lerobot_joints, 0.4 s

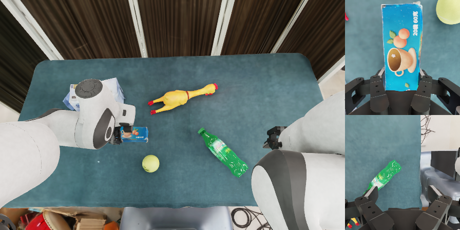R joints -1 -41 -1 -153 0 113 45, 335 -259 306, 1 1 -100, -100 2 -1, 85. L joints -1 11 -3 -138 1 149 40, 492 209 88, 0 0 -100, -100 1 0, 49. Camera 208 -25 866, 43 4 -90, 3 -100 -3
{"right_j1.pos": -0.8, "right_j2.pos": -40.7, "right_j3.pos": -0.8, "right_j4.pos": -152.9, "right_j5.pos": -0.2, "right_j6.pos": 113.2, "right_j7.pos": 44.9, "right_grip.pos": 100, "left_j1.pos": -1.4, "left_j2.pos": 10.8, "left_j3.pos": -3.2, "left_j4.pos": -138.5, "left_j5.pos": 1.0, "left_j6.pos": 148.8, "left_j7.pos": 39.9, "left_grip.pos": 57}

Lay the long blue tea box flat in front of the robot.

{"right_j1.pos": -0.8, "right_j2.pos": -40.7, "right_j3.pos": -0.8, "right_j4.pos": -152.9, "right_j5.pos": -0.2, "right_j6.pos": 113.2, "right_j7.pos": 44.9, "right_grip.pos": 100, "left_j1.pos": -4.2, "left_j2.pos": 3.2, "left_j3.pos": -8.5, "left_j4.pos": -139.1, "left_j5.pos": 0.6, "left_j6.pos": 142.2, "left_j7.pos": 42.2, "left_grip.pos": 57}
